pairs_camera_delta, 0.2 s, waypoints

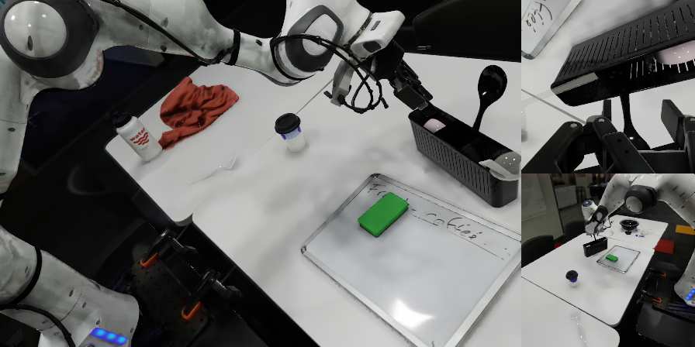R 336 -140 700, 78 57 26, 21 -63 75, 51. Camera 681, -41 -66 -63

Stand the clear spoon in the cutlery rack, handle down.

position x=-78 y=+2 z=+46 rotation rx=+1.1 ry=-9.3 rz=+6.2 grip=+7
